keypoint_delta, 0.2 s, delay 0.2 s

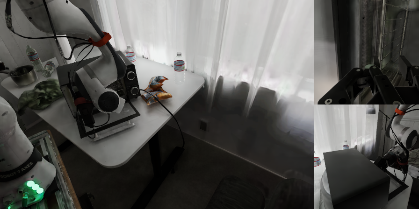R -325 542 751, -42 48 77, -25 -88 41, 36. Camera 653, -5 63 77, 100 7 0

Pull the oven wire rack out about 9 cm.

R496522528505508495505502502
